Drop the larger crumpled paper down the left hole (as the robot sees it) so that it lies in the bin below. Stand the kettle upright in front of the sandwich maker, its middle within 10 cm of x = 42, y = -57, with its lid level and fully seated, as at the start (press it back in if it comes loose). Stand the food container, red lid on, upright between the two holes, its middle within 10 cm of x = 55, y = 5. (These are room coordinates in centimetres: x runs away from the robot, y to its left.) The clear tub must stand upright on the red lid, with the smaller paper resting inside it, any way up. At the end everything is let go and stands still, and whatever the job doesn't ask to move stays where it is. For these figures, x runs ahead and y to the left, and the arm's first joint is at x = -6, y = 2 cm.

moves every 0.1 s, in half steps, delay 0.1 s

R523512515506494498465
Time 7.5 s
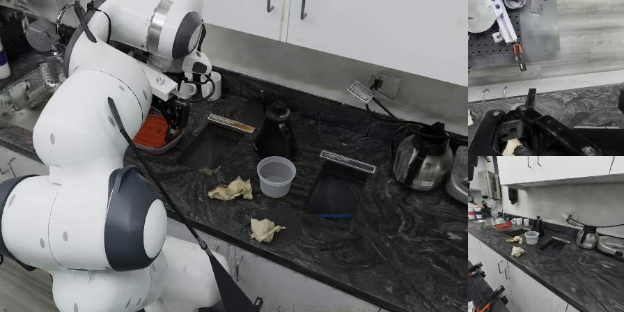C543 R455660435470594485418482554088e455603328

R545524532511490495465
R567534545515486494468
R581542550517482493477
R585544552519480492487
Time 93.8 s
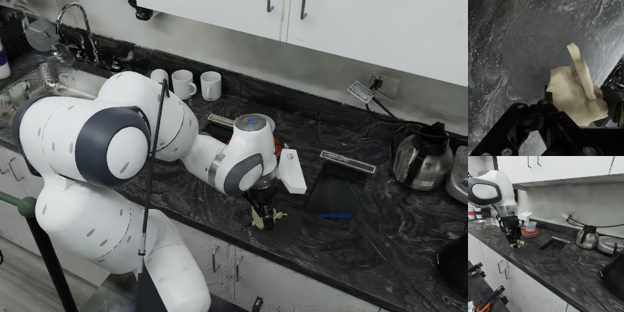C543 R526731429517598502508501400057e448598360

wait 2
R497476537503514508490
R494450573509528516490
R496436597513536518490
R497432606514538519490
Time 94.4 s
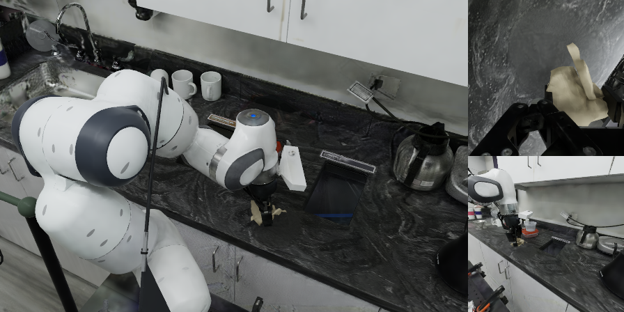C543 R525726435513599504500504400057e448598361

R496440601512540521490
R496450597511540522490
R497456598512542523490
R498458600512542523490
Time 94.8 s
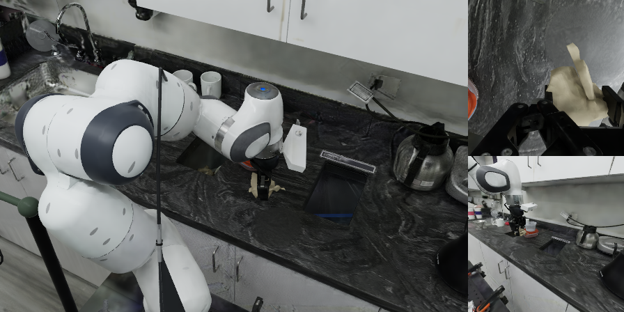C543 R524716448506599509482510402056e451598362

R499462604512542523490
R500464606511540522490
R500466606509538523490
R498472607509538523490
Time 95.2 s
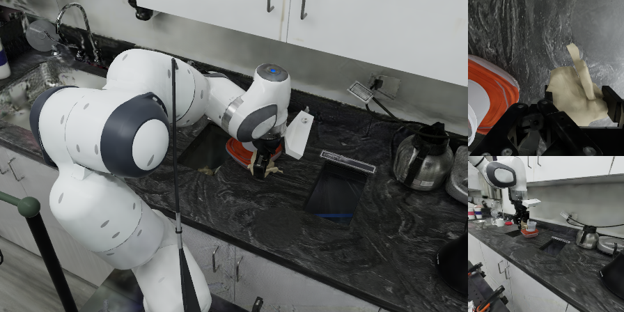C543 R523709462498599516462514409056e457597365

R498476610509540523490
R497482613509540523490
R497486616509540523490
R498492617509540523490
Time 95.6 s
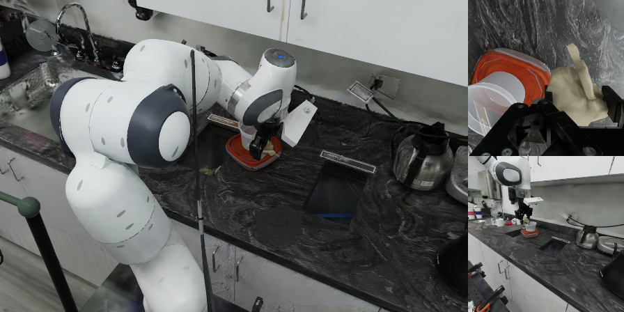C543 R521704476492597522446515417056e464597370

R499496619511540522490
R503502621513544525490
R506504624516548526490
R508510620516546523490
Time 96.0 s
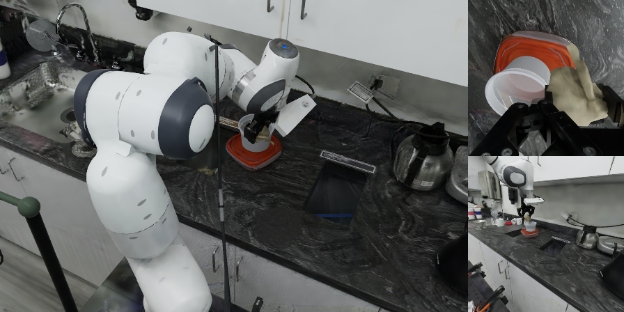C543 R520703489487595529432513428056e471597374

R509512615515544521490
R510512586511532515490
R510512579511530515490
R511510573509528513490
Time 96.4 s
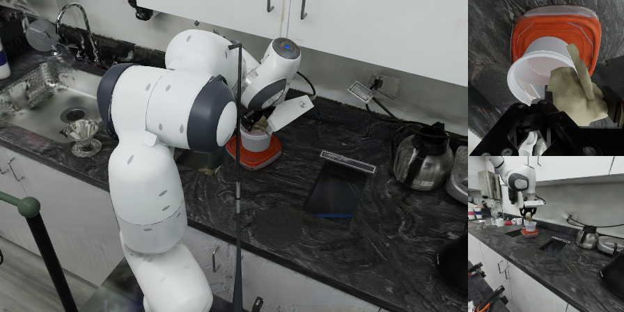C543 R519703501484592536420510441056e478599380

R511510571509528513490
R509510557507522510490
R510510552506520508490
R511510549506520508490
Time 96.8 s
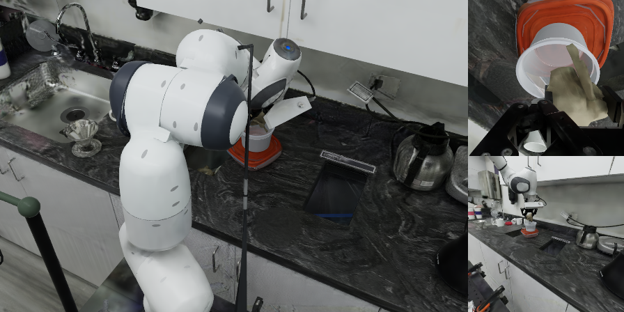C543 R519704506483590540415508447056e481600382

R511508546507518507490
R511510546506518505490
R512510543506518505490
R512510543506516505490
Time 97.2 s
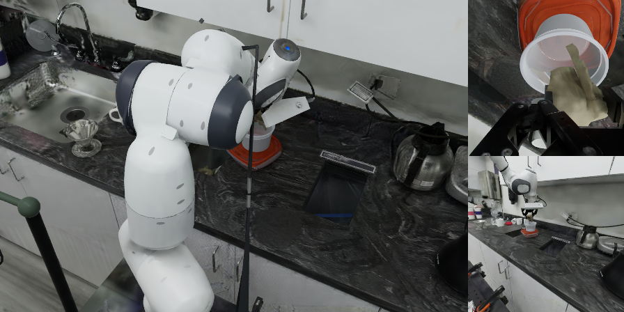C543 R519704510483589542413507451056e483600384

R510510542505516506490
R511510536505514506490
R512508531504512505490
R513508525504510502490
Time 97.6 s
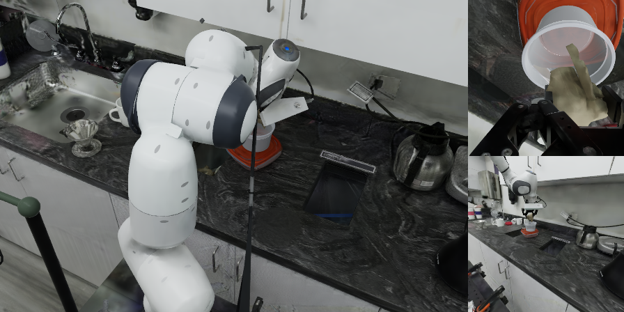C543 R519704512483589543411505454056e485601385

R512506523504510502490
R511506522504510502490
R510508520504508502490
R510508517503506500490
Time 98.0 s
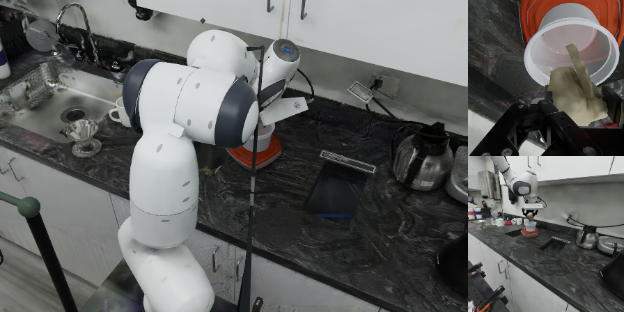C543 R519704514484588545410506456056e486602386

R508506511
R506504505
R504500502
R503498498
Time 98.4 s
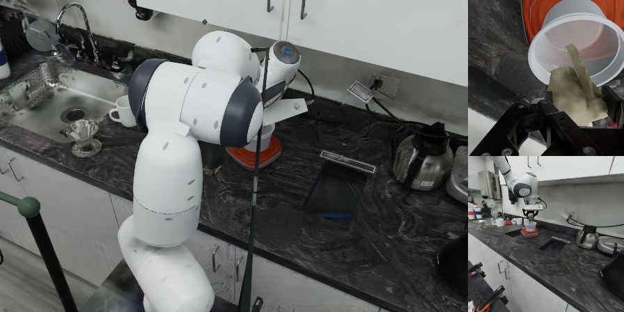C543 R520705515484587546409505458056e487602387

R502498496
R503500493
R503500493
R503500493
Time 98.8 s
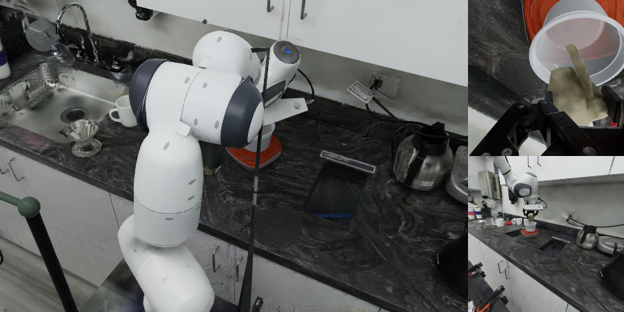C543 R520705516484587546410506458056e487602387

R501500494
R499500496
R499500496
R499500496
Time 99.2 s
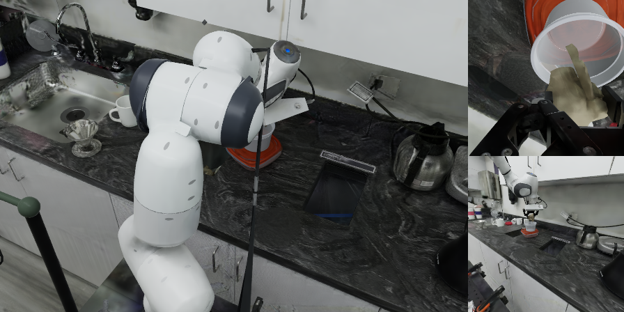C543 R520705515484588546410506457056e488602387

R499508496
R499516496
R499536496
R500550497
R502550499
R500550503
R501544504
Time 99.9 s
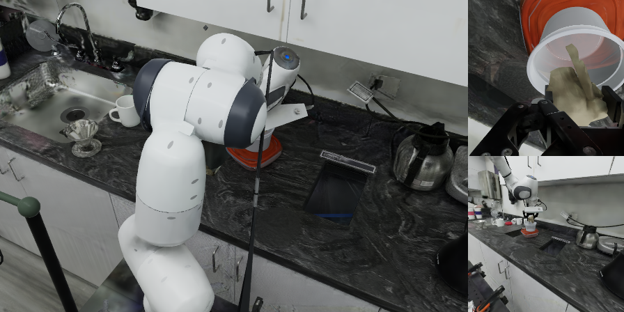C543 R520711514484588545409505459056e489603388

R499538506
R499534506
R498530504
R498524504
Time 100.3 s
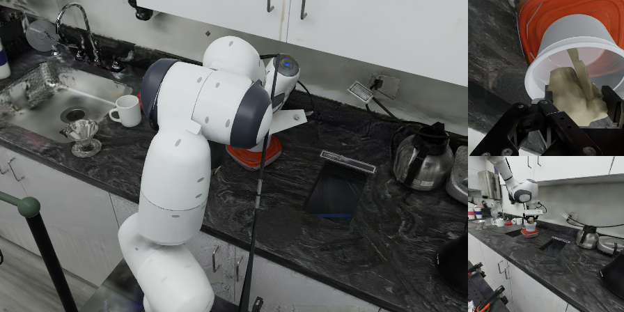C543 R520715514484588545409504459056e491604389

R498524504
R498524504
R498524504
R498524504
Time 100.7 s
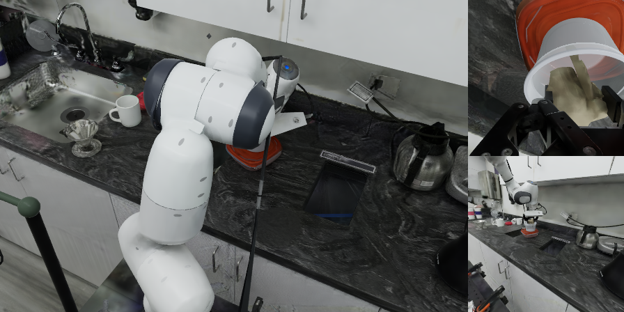C543 R521717514484588545409504459056e492605390

R498518504
R498516504
R496512505
R496510505
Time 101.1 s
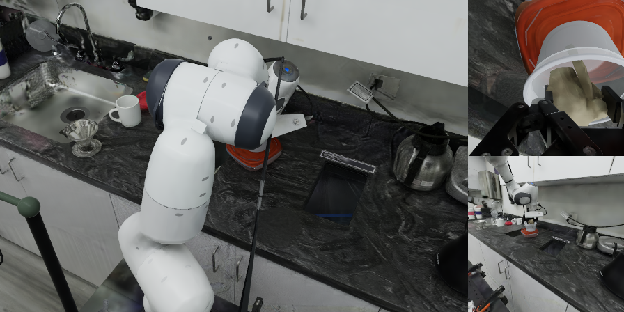C543 R521718514484588545409504459056e493605391

R496510505
R498510504
R498510501
R500508500
R502504499
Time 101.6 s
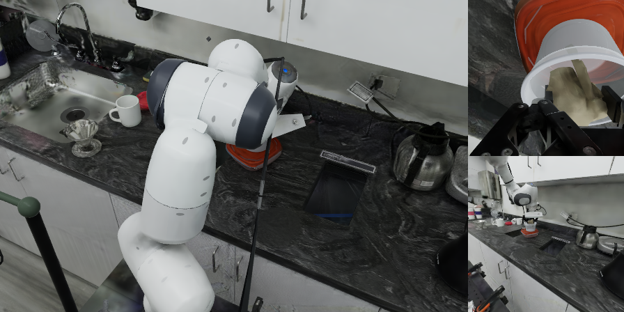C543 R520719515484588545410506457056e493606391

hold
hold
hold
hold
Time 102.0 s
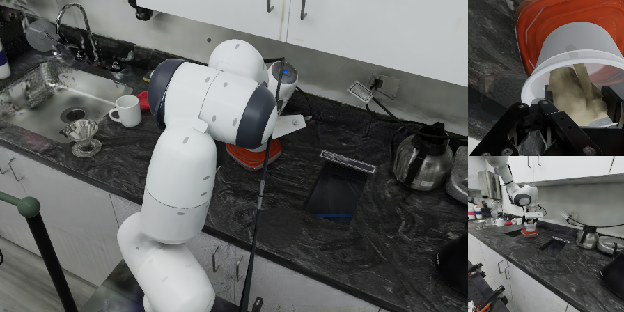C543 R520720515484588545410506457056e493606392

hold
R500498500500502503514
R500498500500502503509
R500498500501502502509
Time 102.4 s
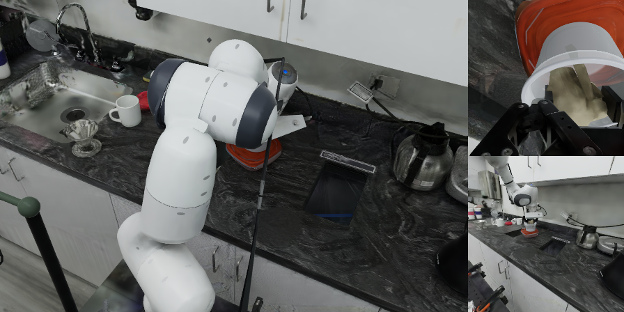C543 R520720515484588545410506458063e493606392

hold
hold
hold
hold
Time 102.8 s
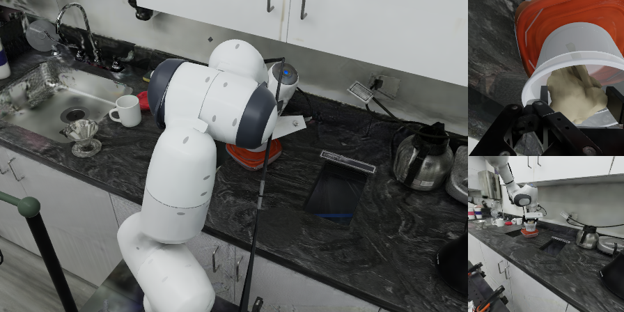C543 R520720515484588546409505458065e493606391

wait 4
R499478498
R499458496
R500440493
R497432490
R493428480495498504523
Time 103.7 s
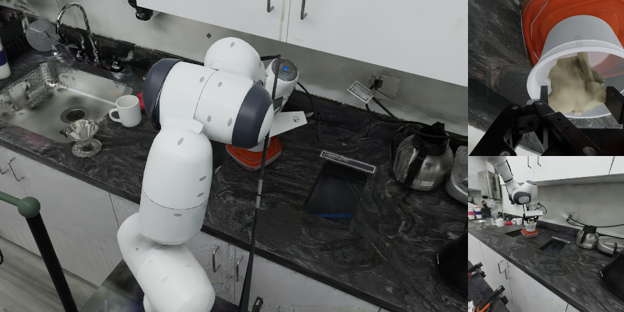C543 R521713515486587547409508458065e490604389

R495426472495498504523
R489422444494500505520
R482418420494500505511
R483442426495500504500
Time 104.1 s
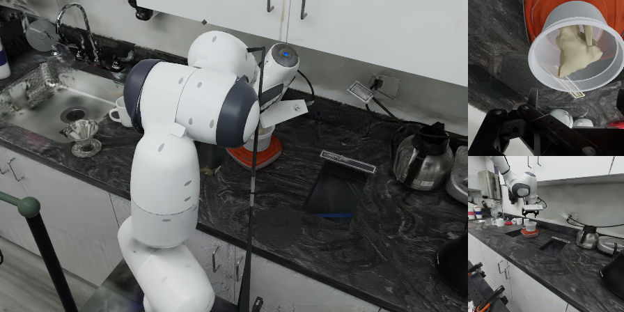C543 R519702513484587547410507458088e483601384

R488468439494500502500
R493492456493500500500
R498506470494500502500
R501510477495500504500
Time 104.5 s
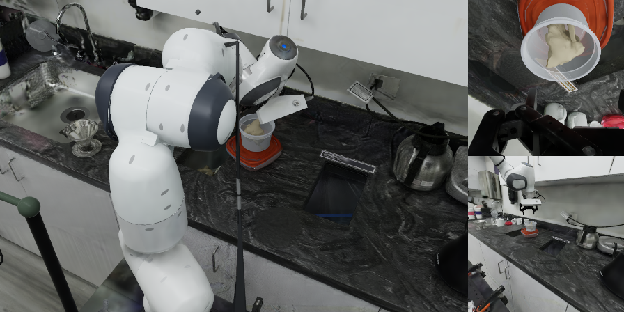C543 R518696507486587547410508458088e476598379

R502510482495500504500
R504506485
R501500492
R500498497
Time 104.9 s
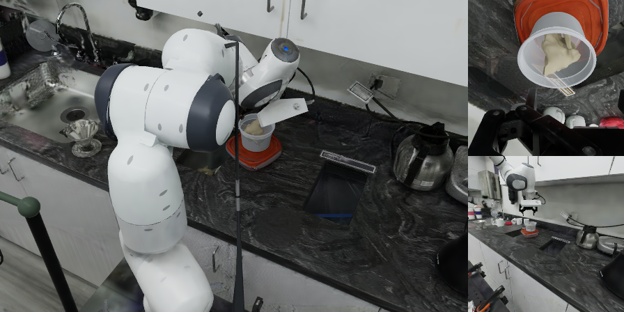C543 R518698505484588546409505458088e476598378

hold
hold
hold
hold
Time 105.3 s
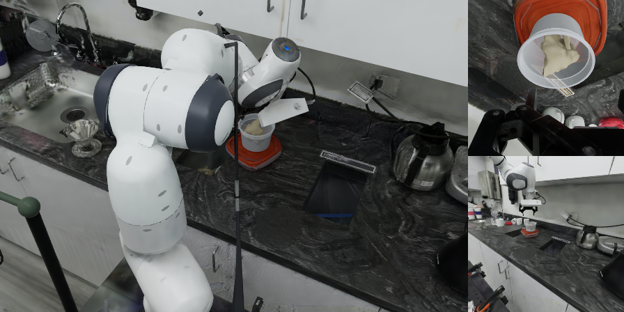C543 R518698505484588546409505458088e476598378

hold
hold
hold
hold
